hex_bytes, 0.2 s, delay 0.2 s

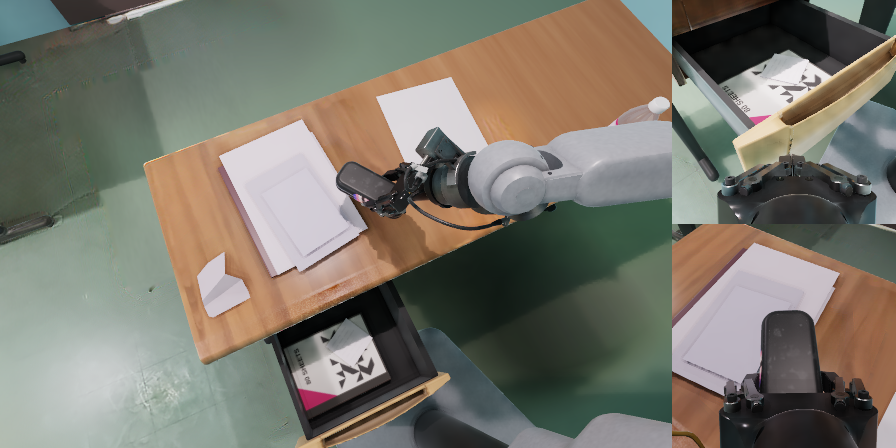R 81 661 309, -50 81 30, 52 1 85, 64. L -23 916 -217, 19 71 68, 96 1 -28, 0. Camera 1024, 1 94 34, 100 -1 0

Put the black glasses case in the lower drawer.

69558876B8B67ED719BFD800800800800800800FFE
